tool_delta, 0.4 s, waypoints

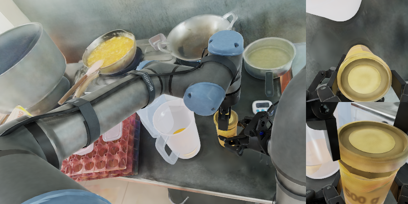R 40 700 403, -65 41 64, 70 0 72, 69. L 41 636 407, -7 100 0, 31 2 95, 76. Camera 778, -24 74 63, 95 31 0

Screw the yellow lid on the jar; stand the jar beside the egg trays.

R499500500500500500487 L499499505500500500484
